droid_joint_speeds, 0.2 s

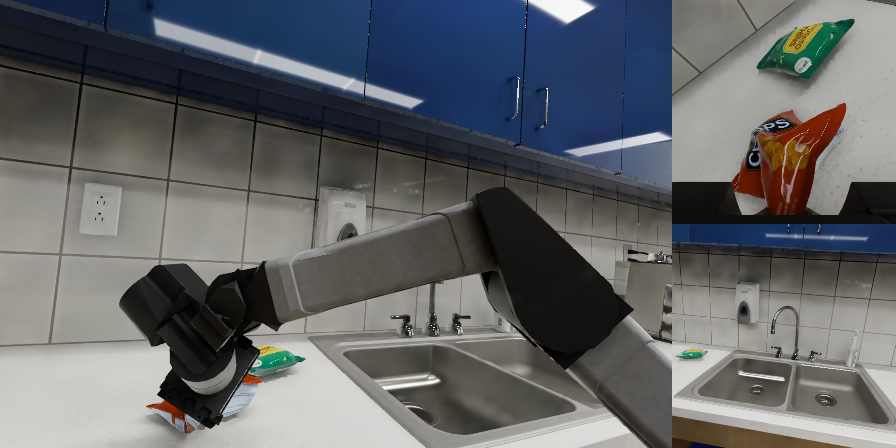R joints 54 140 119 -33 52 76, 433 413 43, 85 -16 -50, -41 -81 -43, 26. Camera -48 440 281, 91 -40 5, -40 -91 8

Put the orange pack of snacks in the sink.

[0.00, 0.01, 0.00, 0.02, 0.00, 0.01, 0.70]
